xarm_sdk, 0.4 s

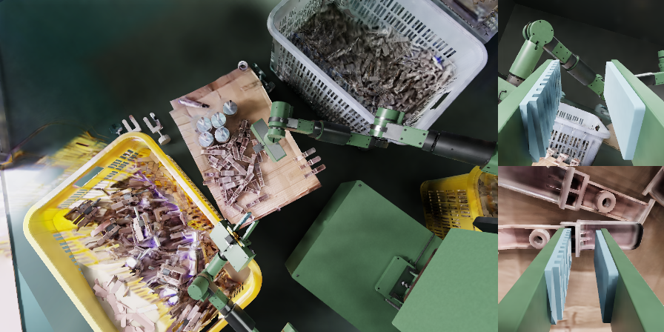R 590 -105 345, 12 -4 -99, 94 -32 12, 16. L 467 150 534, 1 -90 44, -92 16 35, 28. Camera 512 103 1309, 8 -11 -99, -80 -60 0
right.set_servo_cartesian([590.3, -105.2, 345.4, 173.0, 0.0, 71.3])
right.set_gripper_position(158)
left.set_servo_cartesian([466.5, 150.3, 533.8, 38.0, -55.7, 47.4])
left.set_gripper_position(280)

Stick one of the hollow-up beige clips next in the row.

right.set_servo_cartesian([590.3, -106.1, 343.0, 172.6, 0.4, 71.6])
right.set_gripper_position(0)
left.set_servo_cartesian([466.6, 150.1, 533.7, 38.0, -55.7, 47.4])
left.set_gripper_position(276)
